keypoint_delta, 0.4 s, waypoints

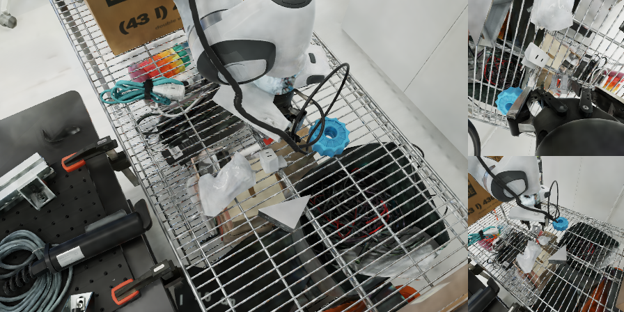R 71 686 383, 0 100 -4, -81 2 59, 71. Camera 703, 0 91 42, 100 0 0

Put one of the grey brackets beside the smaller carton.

R506508504470501531534498483
